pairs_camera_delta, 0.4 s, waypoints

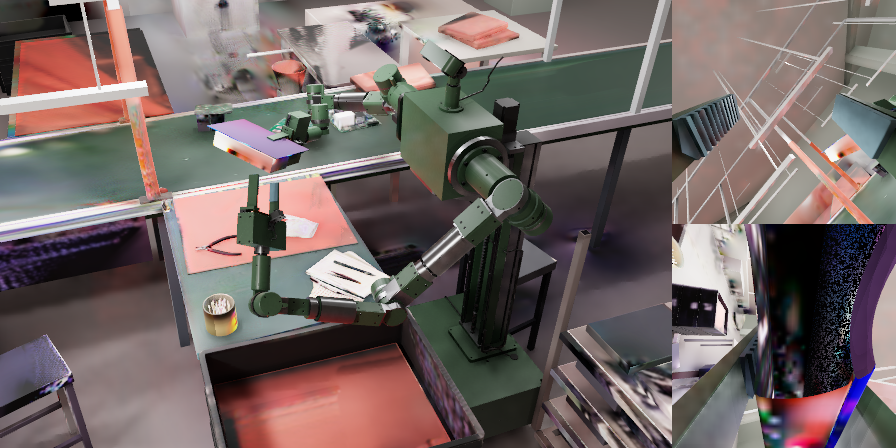R -184 -229 1923, -49 24 -84, 27 -88 -40, 25. L -169 -94 1591, 2 -99 15, 41 14 90, 86. Camera 1233, 0 -83 -56

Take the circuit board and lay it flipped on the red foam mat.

R: position x=+34 y=+22 z=+163 rotation rx=+5.0 ry=+14.9 rz=+3.7 grip=-25 | L: position x=+0 y=+0 z=-1 rotation rx=+0.1 ry=+0.2 rz=+0.0
